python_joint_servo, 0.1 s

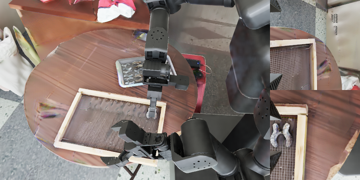R joints -76 -29 100 -112 18 1 82, 313 6 45, 0 0 -100, 6 100 0, 62. L joints 3 8 5 -146 -1 82 -17, 480 222 133, 80 -14 -59, -17 -99 2, 108. Camera 347 520 846, 5 -61 -79, -100 -8 0
right.servo_j([-1.333, -0.512, 1.742, -1.962, 0.313, 0.024, 1.426])
right.gripper.move(0.062)
left.servo_j([0.053, 0.137, 0.090, -2.540, -0.010, 1.431, -0.291])
left.gripper.move(0.108)

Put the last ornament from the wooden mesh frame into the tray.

right.servo_j([-1.324, -0.507, 1.753, -1.947, 0.324, 0.019, 1.412])
right.gripper.move(0.067)
